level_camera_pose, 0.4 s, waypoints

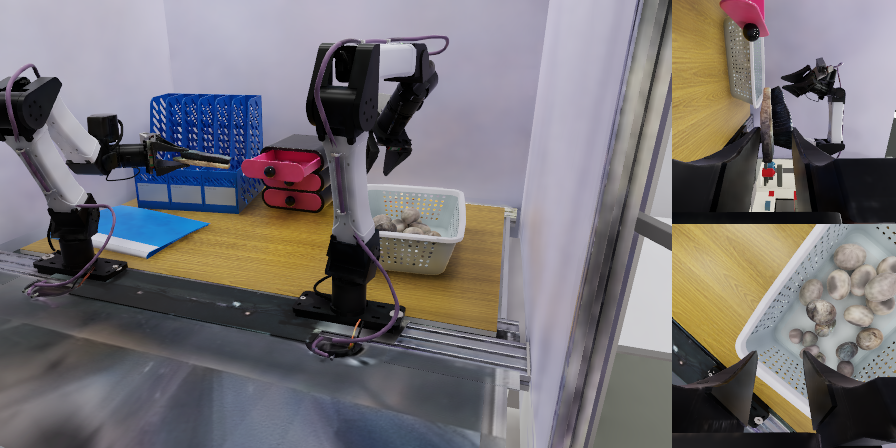R 87 277 1050, -37 80 48, 89 16 42, 46. L -366 286 1178, 95 3 30, 2 -100 2, 31. Camera 493, 0 36 93, 100 0 0
R522569513463580548589516542046 L409571544595503530502400502031

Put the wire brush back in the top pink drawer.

R488564525435561545567517573046 L409571544595503530502400502000
